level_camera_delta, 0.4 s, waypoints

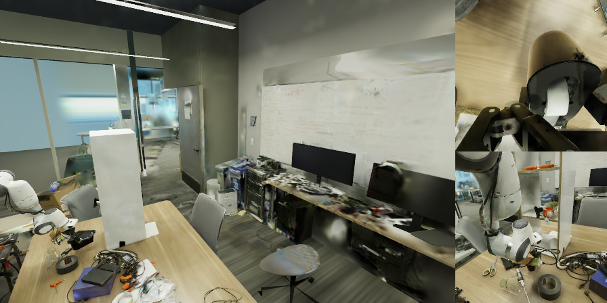R -1149 1065 1435, 24 92 30, -78 0 62, 59. Camera 1152, 0 24 97, 100 0 0

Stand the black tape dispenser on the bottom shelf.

R498487498500500501459
